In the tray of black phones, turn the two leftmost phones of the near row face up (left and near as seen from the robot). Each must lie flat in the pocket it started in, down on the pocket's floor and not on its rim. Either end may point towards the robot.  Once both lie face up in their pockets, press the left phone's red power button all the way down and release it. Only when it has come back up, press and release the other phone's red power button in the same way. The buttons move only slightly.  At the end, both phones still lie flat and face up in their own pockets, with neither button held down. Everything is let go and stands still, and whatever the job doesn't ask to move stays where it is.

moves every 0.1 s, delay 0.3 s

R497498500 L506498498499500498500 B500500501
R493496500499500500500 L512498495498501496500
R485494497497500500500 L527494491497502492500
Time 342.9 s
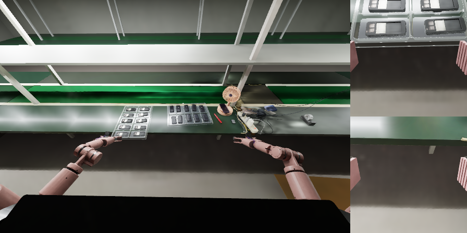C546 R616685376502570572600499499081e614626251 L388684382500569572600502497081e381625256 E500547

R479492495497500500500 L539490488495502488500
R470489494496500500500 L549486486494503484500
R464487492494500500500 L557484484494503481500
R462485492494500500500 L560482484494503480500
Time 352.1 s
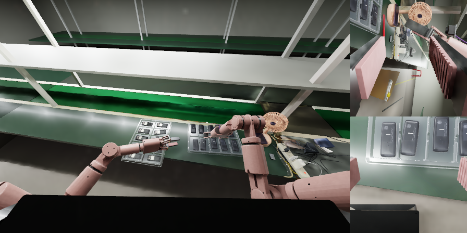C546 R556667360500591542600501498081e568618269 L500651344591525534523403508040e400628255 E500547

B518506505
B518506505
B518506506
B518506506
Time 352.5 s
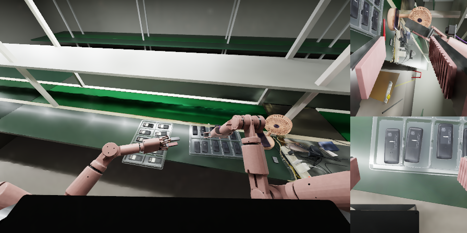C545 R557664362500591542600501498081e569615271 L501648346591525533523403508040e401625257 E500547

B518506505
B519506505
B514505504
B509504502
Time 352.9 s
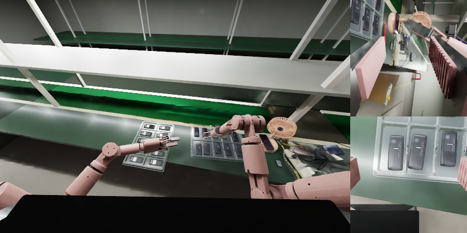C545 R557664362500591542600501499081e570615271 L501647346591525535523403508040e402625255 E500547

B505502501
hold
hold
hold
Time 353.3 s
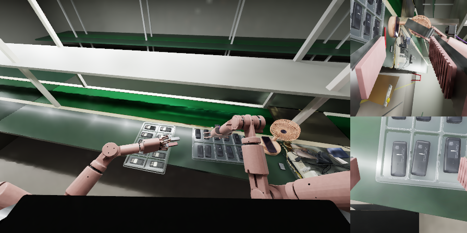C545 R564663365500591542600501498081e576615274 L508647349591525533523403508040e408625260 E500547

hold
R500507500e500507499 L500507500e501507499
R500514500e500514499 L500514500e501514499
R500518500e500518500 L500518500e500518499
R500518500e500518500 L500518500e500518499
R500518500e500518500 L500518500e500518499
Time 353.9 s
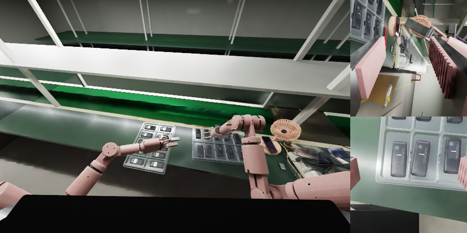C545 R564665365500591542600501498081e576616274 L508649349591525533523403508040e408626260 E500547

R500517500e500518500 L500517500e500518500
R500517500e500518499 L500517500e500517500
R500518500e500518499 L500518500e500517500
R500518500e501518499 L500518500e500518500
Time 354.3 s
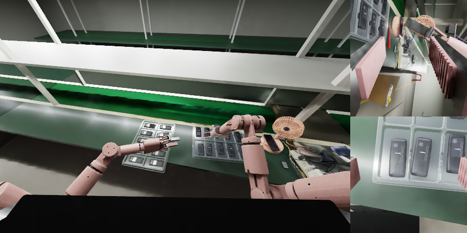C546 R560670362500591542600501498081e573621270 L504653345591525533523403508040e405631256 E500547

R500518500e501518500 L500518500e500518500
R500518500e500518499 L500518500e500518500
R500518500e500518499 L500517500e500518500
R500518500e500518499 L500517500e500518500
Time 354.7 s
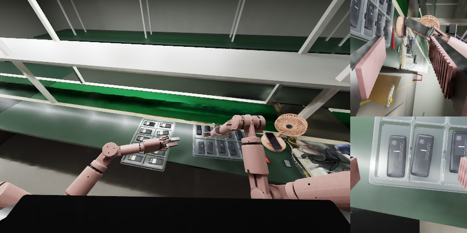C545 R556667364500591542600501498081e568618272 L499650347591525533523403508040e400628258 E500547

R500517500e500518499 L500518500e500518500
R500517500e500518499 L500518500e500518500
R500518500e501518499 L500518500e500518500
R500518500e501518499 L500518500e500518500
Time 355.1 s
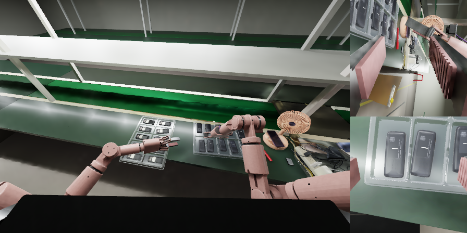C546 R564668363500591542600501498081e577619272 L508652346591525534523403508040e409629257 E500547

R500518500e500518499 L500517500e500518500
R500518500e500518499 L500517500e500518500
R500517500e500518499 L500518500e500518500
R500518500e500518499 L500518500e500518500
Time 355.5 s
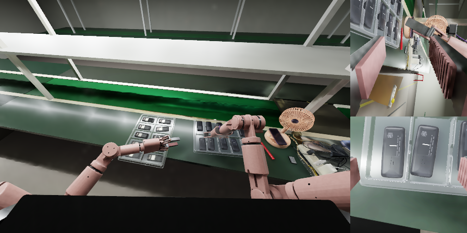C545 R559667365500591542600501498081e572618274 L503651349591525534523403508040e404628259 E500547

R500512500e501512499 L500512500e500512500
R500506500e501506499 L500506500e500506500
R500503500e500503499 L500503500e500503499
R500503499e500504500 L500503500e500504499
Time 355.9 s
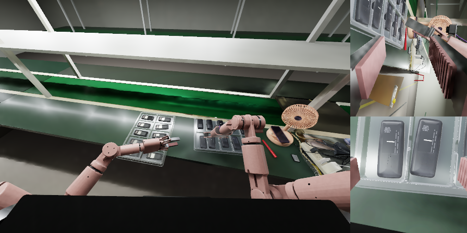C545 R560663365500591542600501499081e573613273 L504647348591525534523403508040e405624258 E500547

R500503500e500505500 L500503500e500505499
R501503500e499506500 L500503500e500506499
R500503500e499505500 L500504500e500505499
R500503500e500504500 L500503500e500504499
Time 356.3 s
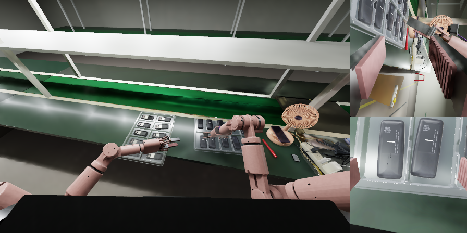C545 R560663365500591542600501499081e573614273 L504647348591525534523403508040e405624258 E500547

R500504500e499505500 L500502500e500505499
R500503500e499505500 L500502500e500506499
R500503500e500504500 L500504500e499505499
R500503500e500504500 L500503500e499504500
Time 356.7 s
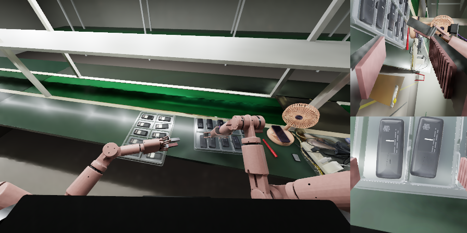C546 R559666365500591542600501498081e572616273 L503650348591525534523403508040e404626259 E500547

R500503500e500504500 L500503500e500505499
R500503500e499505500 L500503500e500505499
R500504500e500504499 L500503500e500504499
R500503500e500504500 L500503500e500504499
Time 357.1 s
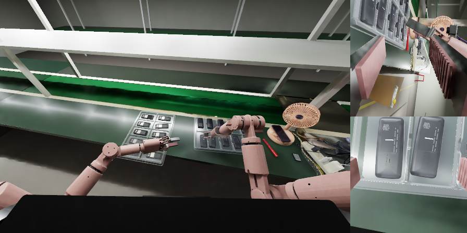C546 R559665364500591542600501498081e572616273 L503649348591525534523403508040e404626259 E500547

R500503500e500504500 L500503500e500505499
R500503500e499505500 L500503500e500506499
R500503500e500503499 L500503500e500503499
Re500502500 Le500502499
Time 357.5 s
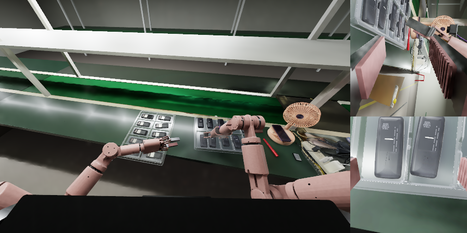C547 R562670360500591542600501498081e575621269 L506654344591525534523403508040e407631255 E500547

Re500502500 Le500502499
Re500502500 Le500502499
Re500502500 Le500502499
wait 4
R500504508501501499475
R499508516501502499475
R495516527500502500483
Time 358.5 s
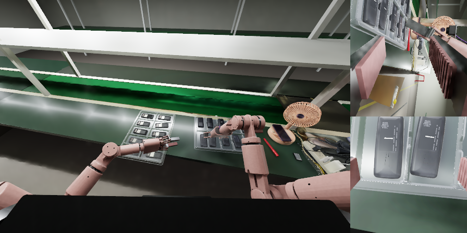C547 R562670360500591542600501498081e575620270 L506654344591525534523403508040e407631255 E500547

R491522537500503500500
R490523539500504500500
R489523540500504500500
R490521535
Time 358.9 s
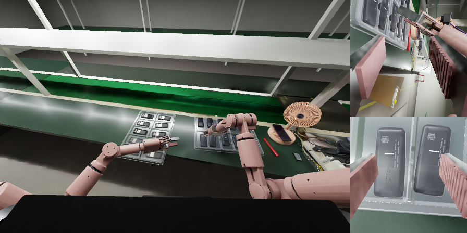C547 R560677372502591542600500494056e574617276 L506654344591525534523403508040e407631255 E500547

R491517530500502500500
R496513517
R498508506
R500507502
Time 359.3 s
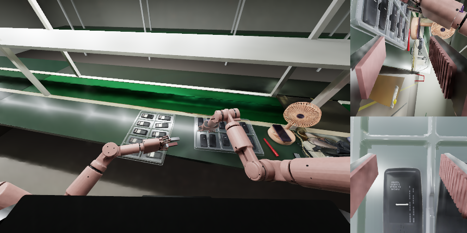C547 R556686387505591542599500489056e573610288 L506654344591525534523403508040e407631255 E500547

R500505500
R500502500
hold
hold
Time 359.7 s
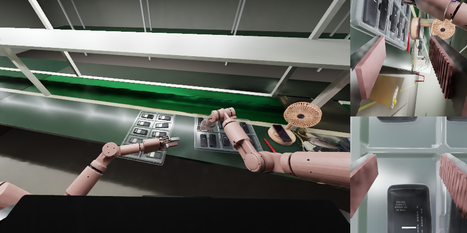C547 R556689389505590542599500489056e573607293 L506654344591525534523403508040e407631255 E500547

hold
R500502499500500500482
R500503498500500500482
R499505496499500500489
R498507495
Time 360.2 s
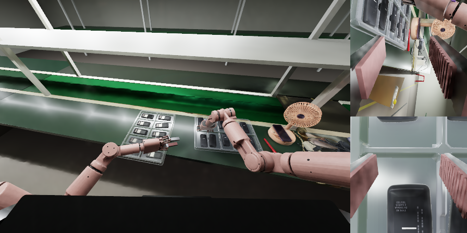C547 R555689389505591542599500489050e573607293 L506654344591525534523403508040e407631255 E500547

R497507496
R497507497
R499504496
R500501496
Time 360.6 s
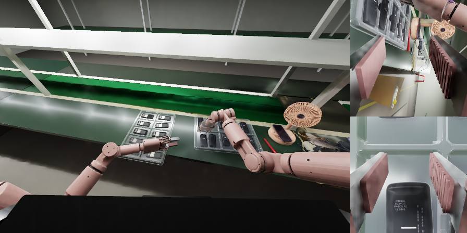C547 R555691388505591542599500488038e573607292 L506654344591525534523403508040e407631255 E500547

R500501496
R499501495
R497500497500499500500
R495499500
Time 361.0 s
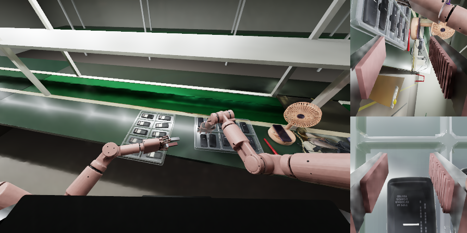C547 R555691386505591542599500488038e573608291 L506654344591525534523403508040e407631255 E500547

R495500500
R495500499
R499500501
R503501503501501500500
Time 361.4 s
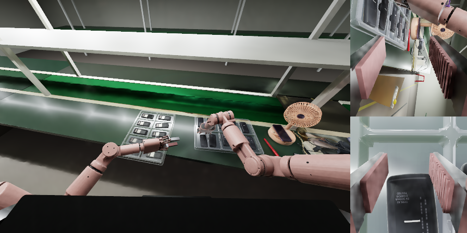C547 R554692386505591542599500489038e572608290 L506654344591525534523403508040e407631255 E500547

R503501505
R501501505
R501502503500500500519
R500503502500500500519
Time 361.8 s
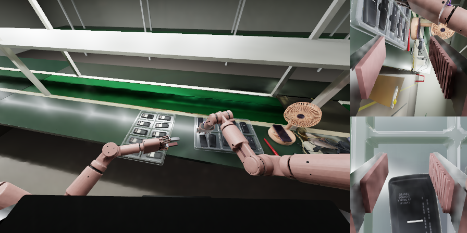C547 R553692386505591542599500489038e572608291 L506654344591525534523403508040e407631255 E500547

R500504501500500500512
R501504501
R501502501
hold
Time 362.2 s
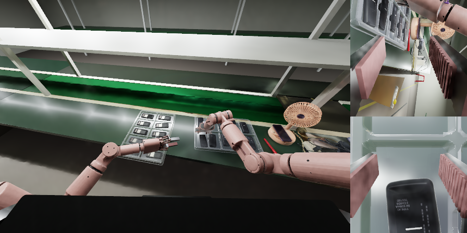C547 R553693387505590542599500489056e572607292 L506654344591525534523403508040e407631255 E500547

hold
hold
hold
R498502495499499500500
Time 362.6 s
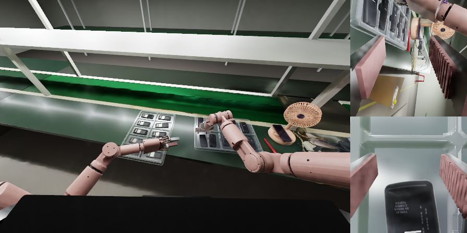C547 R553693387505590542599500489056e572607291 L506654344591525534523403508040e407631255 E500547

R496503489499498500500
R497502486500497500500
R498503484500496500500
R498503483500496500500
R498502483500496500500
R499502487
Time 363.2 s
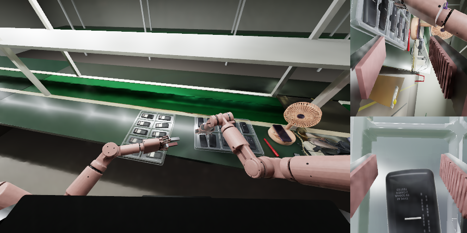C547 R553693383503590543600500493056e573611287 L506654344591525534523403508040e407631255 E500547

R500503490500498500500
R499501494500498500484
R500499497500500500484
R500499499500500500489
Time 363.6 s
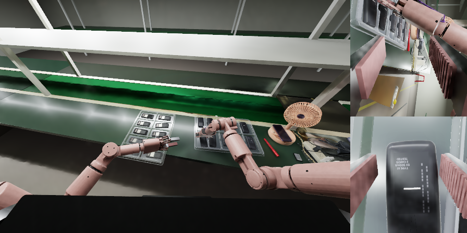C547 R552693377501590543600500497056e573614281 L506654344591525534523403508040e407631255 E500547

R499500500500500500493
R500501500500500500493
R500501500500500500493
R500497501
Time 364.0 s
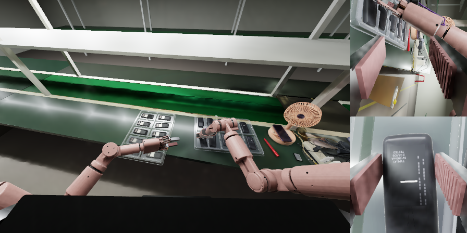C547 R552693377501590543600500498047e573615280 L506654344591525534523403508040e407631255 E500547

R500493504
R500488505
R501483505500501500490
R500481501499508501490
R497481498498514502490
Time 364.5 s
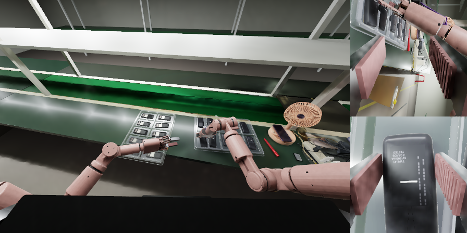C547 R552690377501591542600500498047e572614281 L506654344591525534523403508040e407631255 E500547

R494482493496520503504 Le492502502
R493483488495525503500 Le492502502
R491483487495526503490 L501501500
R492482488495526504490e489477517
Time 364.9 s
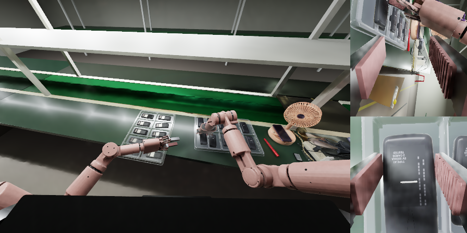C547 R552682376508592538597502476047e567609284 L506654344591525534523403508040e406631255 E500547

R492481489495526504504e493477520 L506502505
R494481490495527502500 L512503509500500501500
R494480490495527503490 L519503514
R495480491495526503490 L524503519501499500500
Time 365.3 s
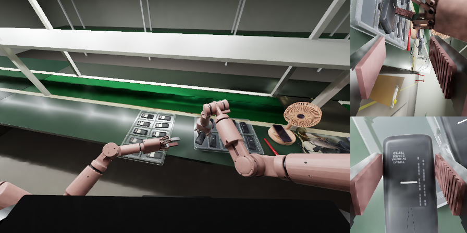C547 R549675369516596524578503437047e560598290 L507655345591525534524403508040e407630257 E500547

R495483491495525503504 L524502519
R494483491496524503500e503476519 L524501516e505495525
R496488493497516502490 L517500512e499497521
R499492497499509501490 L510501507
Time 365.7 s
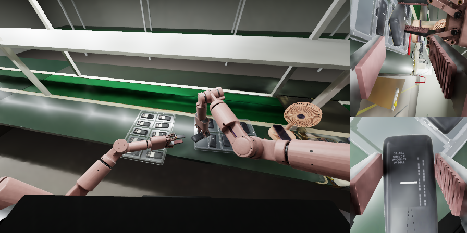C547 R546667364518598509545500411047e558586298 L516656351590526534525403508040e411629264 E500547

R499497499499505500504 L505501503
hold
R500499501500499500490e500503499
Re500505497
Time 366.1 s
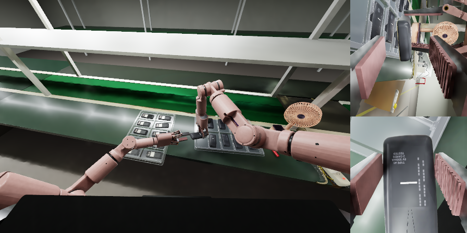C547 R544664361517598502528496404047e558580302 L521656355590526535524403508040e413627269 E500547

R500501500500500500504
hold
R500500500500500500490
hold
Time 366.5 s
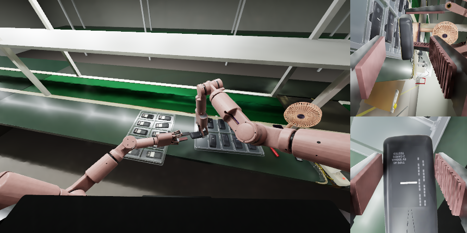C547 R544663362517598502529497404047e559579303 L521656355590525535524403508040e413627270 E500547

R500501500500500500504
L501503502
L502506504
R500501500500500500490 L513507506499500499500
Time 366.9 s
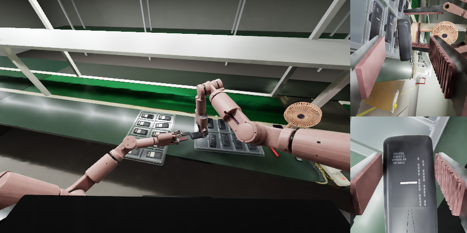C547 R544663362517598502529497404047e559579303 L522656355590525535524403508040e413627270 E500547

L523507507
R500500500500500500504 L525505509e509489525
L525505509e509487527
L515504505500501500495
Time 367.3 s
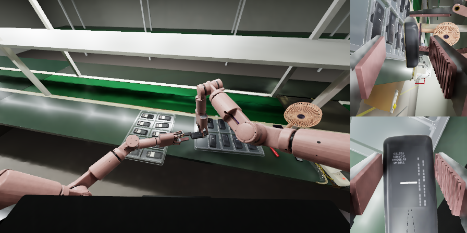C547 R544663362517598502529497404047e559579303 L527659357590525534524403509040e415625275 E500547

R500501500500500500490 L506502503500501500495
L501501500500501500490
R500500500500500500504 L498502497500501500490
L498503499500500500490
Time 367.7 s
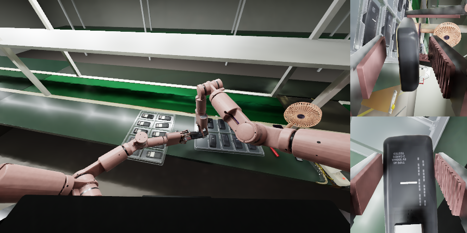C547 R544663362517598502529497404047e559579303 L534661359591525534523403509036e418622282 E500547

L499501500500500500490
R500501500500500500490 L500500500500500500490
L500501500500500500490
R500501500500500500504 L500501500500500500491
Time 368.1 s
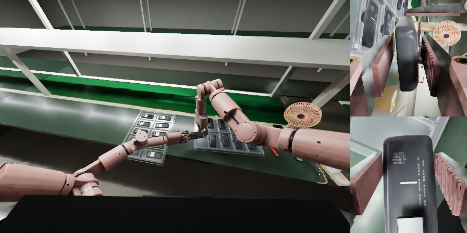C547 R544663362517598502529497404047e559579303 L534660359591524533523403508022e418621282 E500547

L500501500500500500492
L500501499500500500493
R500500500500500500490 L500500500500500500495
L500501500500500500495
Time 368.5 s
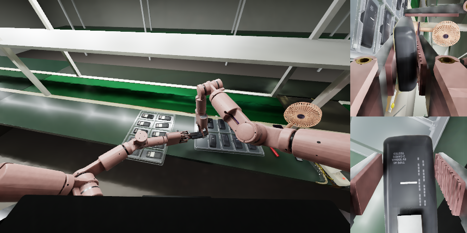C547 R544663362517598502529497404047e559579303 L534660359591524533522403509013e418621282 E500547

R500501500500500500504 L500501500500500501505
R501503500500500500534
R501505499500500500534
R501505500500500500524 L500500501502500500500
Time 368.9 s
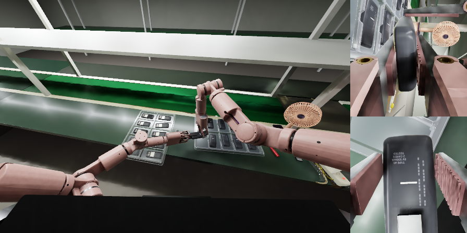C547 R544663362517598502529497404047e559579303 L534660359591525533523403509013e418621282 E500547

R500504500500500500506 L500499502505501501500
R500502500 L500499502517504506500
L500498502530507511500
L500499500538510514500
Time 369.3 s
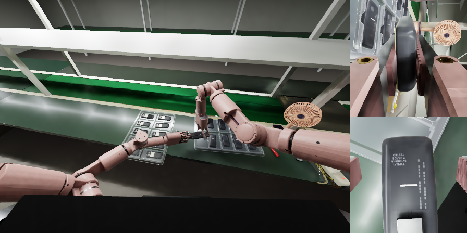C547 R545664362517598502529497404080e559579303 L534660359591525533524403505013e418622283 E500547

L500501499543512516500e491499509
L500502500544512517500
L500501500545512517500
L500500500544512517500
